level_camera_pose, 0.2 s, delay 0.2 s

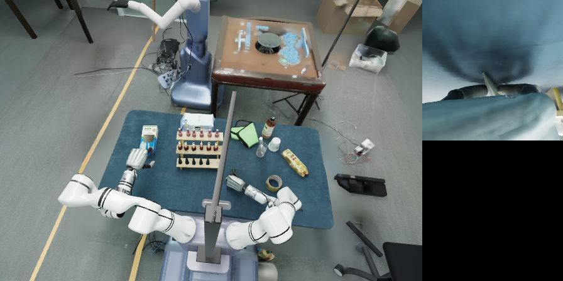R 174 1317 567, 11 71 70, -98 -2 18, 13, tips -2 103 115, -12 121 140, -19 82 91, -37 86 78, -52 84 64. L -282 1024 539, 44 79 42, -14 -40 90, 27, tips -30 93 118, -27 116 153, -7 83 92, 3 93 75, 22 92 73. Camera 1327, 2 84 54, 100 -2 0
R544829392511571570402498518013t500500500i500500500m500500500r500500500l500500500 L429756385544579542486460590027t500500500i500500500m500500500r500500500l500500500

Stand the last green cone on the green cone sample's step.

R541816394505586551405489529000 L429756385544579542486460590031t500500499i500499500
